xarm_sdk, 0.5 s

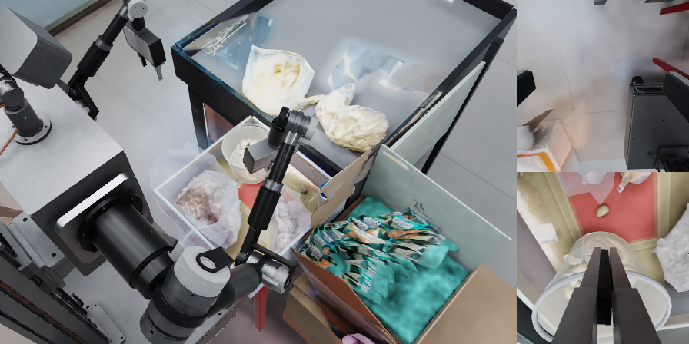R 460 -139 152, 4 18 -98, -97 26 1, 0. L 468 405 151, 1 -3 -100, -3 -100 3, 82. Camera -76 -634 1284, 38 38 -85, 71 -71 0
right.set_servo_cartesian([460.4, -138.9, 151.6, 179.7, 10.9, -105.0])
right.set_gripper_position(0)
left.set_servo_cartesian([468.0, 405.1, 151.1, 178.3, -0.6, -1.7])
left.set_gripper_position(850)

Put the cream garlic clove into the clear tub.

right.set_servo_cartesian([462.1, -136.8, 123.9, 180.2, 12.1, -109.1])
right.set_gripper_position(342)
left.set_servo_cartesian([467.4, 406.8, 151.9, 178.4, -0.5, -1.7])
left.set_gripper_position(841)
